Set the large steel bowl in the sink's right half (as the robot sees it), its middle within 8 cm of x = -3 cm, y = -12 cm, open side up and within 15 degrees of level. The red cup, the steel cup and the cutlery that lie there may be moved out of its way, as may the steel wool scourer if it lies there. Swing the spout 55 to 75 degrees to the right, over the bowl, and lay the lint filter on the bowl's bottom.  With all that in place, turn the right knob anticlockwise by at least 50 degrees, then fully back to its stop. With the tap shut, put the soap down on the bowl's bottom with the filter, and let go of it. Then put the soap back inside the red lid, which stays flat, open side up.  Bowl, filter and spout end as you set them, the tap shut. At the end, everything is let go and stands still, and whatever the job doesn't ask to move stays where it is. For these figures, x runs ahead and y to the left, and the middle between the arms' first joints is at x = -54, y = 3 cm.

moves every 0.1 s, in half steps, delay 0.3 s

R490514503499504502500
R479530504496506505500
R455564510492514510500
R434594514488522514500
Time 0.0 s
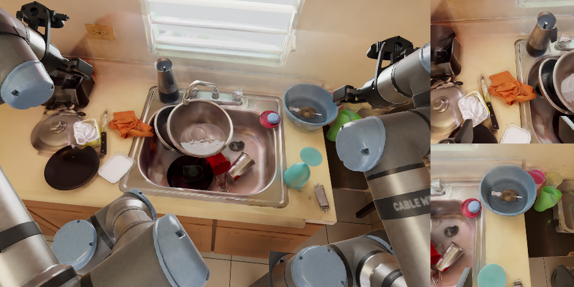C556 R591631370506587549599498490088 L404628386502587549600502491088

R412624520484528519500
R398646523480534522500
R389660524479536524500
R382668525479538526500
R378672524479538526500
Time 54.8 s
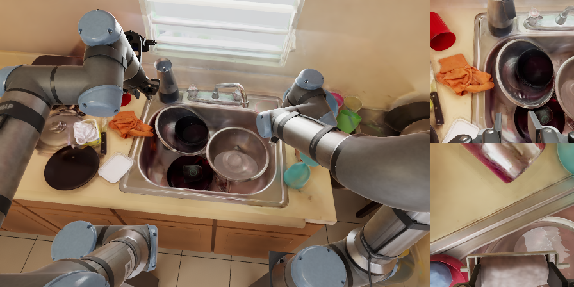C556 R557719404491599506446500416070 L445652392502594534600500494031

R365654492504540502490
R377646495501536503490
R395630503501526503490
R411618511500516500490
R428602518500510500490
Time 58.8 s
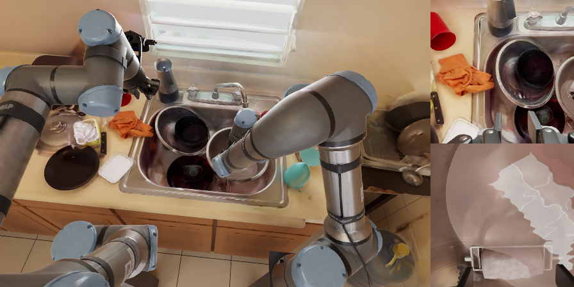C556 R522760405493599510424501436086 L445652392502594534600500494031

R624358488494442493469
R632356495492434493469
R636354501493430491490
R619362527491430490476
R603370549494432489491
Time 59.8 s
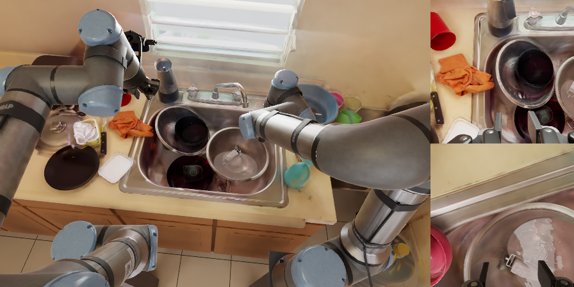C556 R551721408497600502466500406054 L445652392502594534600500494031

R474434686497452486500
R456448670497460486500
R444460654498466488500
R423476631499478493500
R406486615500486496500
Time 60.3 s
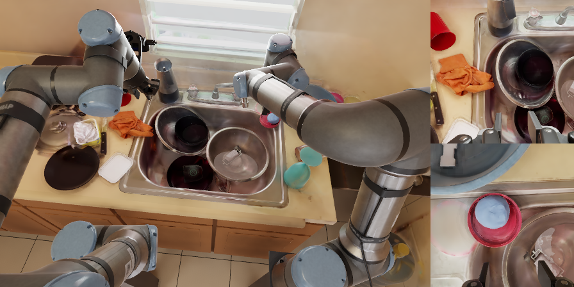C556 R551708433504600500491500400055 L445652392502594534600500494031

R391496598499492497500
R381502590
R393506573
R407508559
R434508540
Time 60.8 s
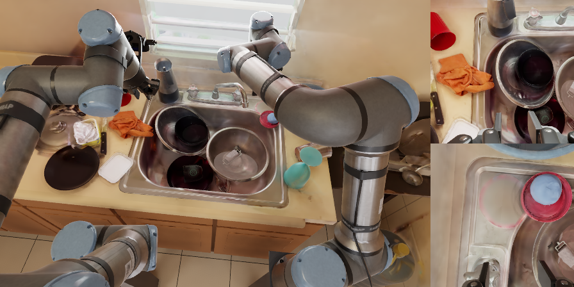C556 R538704454508600500503500400055 L445652392502594534600500494031

R458506524
R476506512
R487506505
R493506501
R496504500
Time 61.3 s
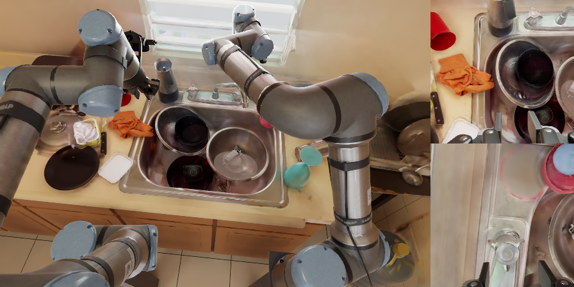C556 R527704461508600500504500400055 L445652392502594534600500494031

R497504501
hold
hold
hold
hold
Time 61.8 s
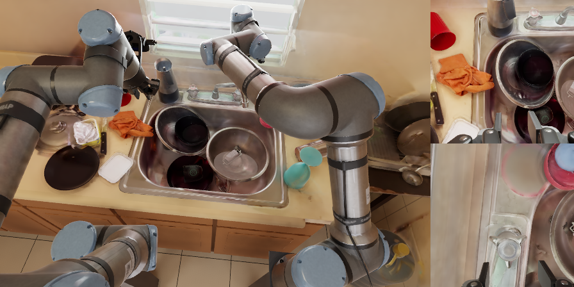C556 R527704462508600500504500400055 L445652392502594534600500494031

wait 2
R502514501
R502530501
R502556501
R504580502500498500500
R504584502
R504584502
R504574500
